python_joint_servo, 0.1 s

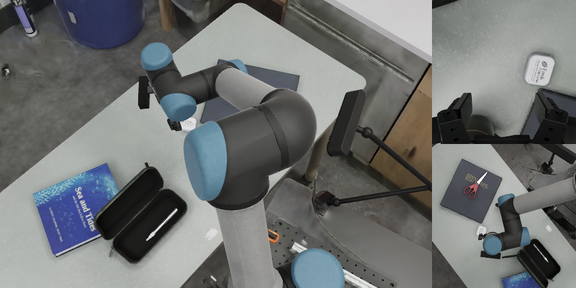R joints -215 -65 102 -127 -97 -69, 545 -253 164, -7 -10 -99, 56 -83 5, 62. Camera 51 342 1304, 26 -43 -86, -85 -52 0
arm.servo_j([-3.751, -1.138, 1.784, -2.217, -1.693, -1.203])
arm.gripper.move(0.062)

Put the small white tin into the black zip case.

arm.servo_j([-3.772, -1.104, 1.765, -2.236, -1.675, -1.195])
